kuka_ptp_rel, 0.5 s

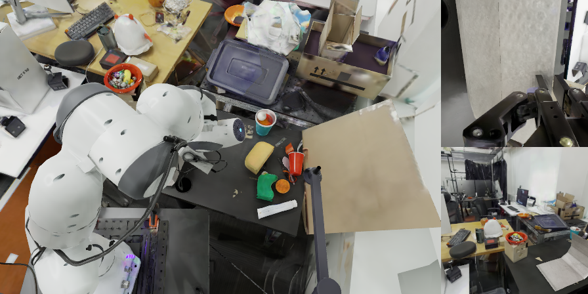R joints -62 28 20 -130 43 129 -60, 422 -184 241, 25 67 -70, 23 67 71, 13. Camera -101 -346 1213, 46 -1 -89, -2 -100 0

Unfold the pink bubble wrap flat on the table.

PTP_REL {A1 -1.81, A2 9.46, A3 -3.43, A4 8.73, A5 -3.17, A6 -3.41, A7 -3.01}
GRIP(0.0)
